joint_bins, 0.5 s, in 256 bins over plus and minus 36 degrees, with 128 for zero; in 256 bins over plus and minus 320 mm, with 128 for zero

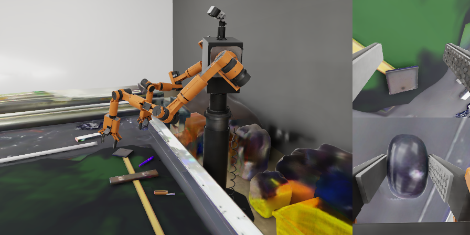R joints 143 -67 -143 -83 34 103 89, 473 -332 70, 22 -24 -95, -75 -66 0, 48. L joints -134 -94 143 -63 -29 78 -115, 634 122 142, 21 -18 -96, 89 -37 27, 72. Torso joints 60. Base. Camera 287 1745 899, -2 -94 -34, -100 2 0

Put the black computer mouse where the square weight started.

145 94 122 208 126 74 55 117 128 128 128 128 128 128 128 255 128 128 128 128
